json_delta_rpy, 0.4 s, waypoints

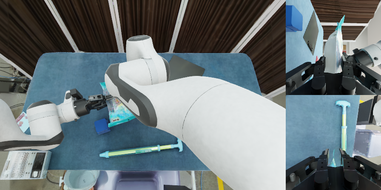R 411 -26 179, -44 -8 -90, -89 -13 44, 24. L 471 129 171, 37 -93 0, 0 0 100, 32. Camera 223 -23 831, 38 1 -92, 5 -100 1

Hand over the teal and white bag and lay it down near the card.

{"right": {"position": {"x": -0.1, "y": 0.3, "z": 0.2}, "rotation": {"roll": 0.1, "pitch": 0.0, "yaw": 0.1}, "grip": 0.59}, "left": {"position": {"x": -0.1, "y": 1.5, "z": 1.6}, "rotation": {"roll": -0.1, "pitch": 0.0, "yaw": 0.1}, "grip": 0.00}}
